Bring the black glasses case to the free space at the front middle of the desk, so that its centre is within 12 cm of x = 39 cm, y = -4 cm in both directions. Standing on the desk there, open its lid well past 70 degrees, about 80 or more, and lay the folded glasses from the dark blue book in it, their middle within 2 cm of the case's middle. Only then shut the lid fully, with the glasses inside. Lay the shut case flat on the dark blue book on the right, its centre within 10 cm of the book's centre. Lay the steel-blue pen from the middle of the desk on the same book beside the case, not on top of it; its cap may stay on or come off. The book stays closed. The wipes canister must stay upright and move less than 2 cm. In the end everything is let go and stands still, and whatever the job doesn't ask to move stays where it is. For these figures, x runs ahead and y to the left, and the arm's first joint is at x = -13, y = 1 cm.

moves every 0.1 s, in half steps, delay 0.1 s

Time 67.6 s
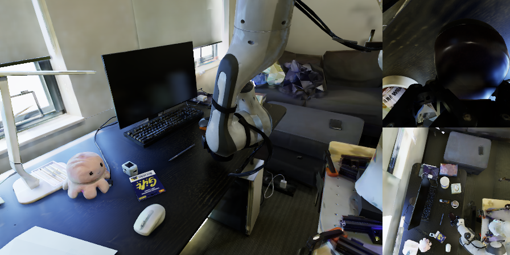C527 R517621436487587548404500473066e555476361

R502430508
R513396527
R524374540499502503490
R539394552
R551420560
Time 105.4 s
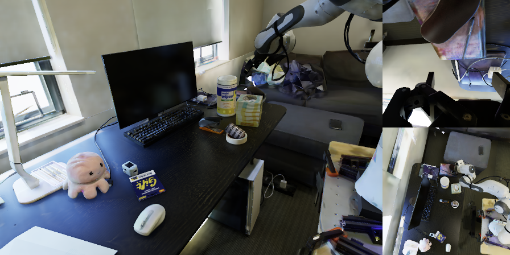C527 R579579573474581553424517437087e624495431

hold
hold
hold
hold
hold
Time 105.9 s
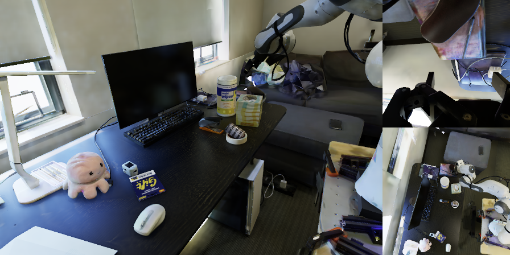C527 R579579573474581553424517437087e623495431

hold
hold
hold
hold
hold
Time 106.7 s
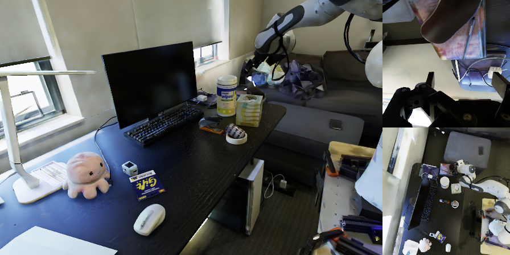C527 R579579573474581553424517437087e624495431

done
